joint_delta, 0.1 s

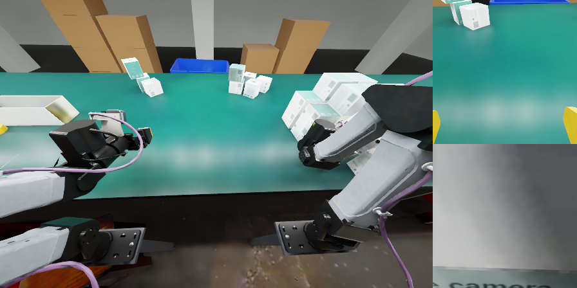R joints -13 112 27 74 66 14, 296 -535 106, 19 -98 -7, -98 -18 -7, 82. L joints -6 64 14 34 -6 -2, 336 291 143, 96 0 -28, 0 -100 0, 92. Camera -12 -5 466, 64 -4 -76, -4 -100 2

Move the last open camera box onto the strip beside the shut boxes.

R490558495522472483494 L500500500500500500501
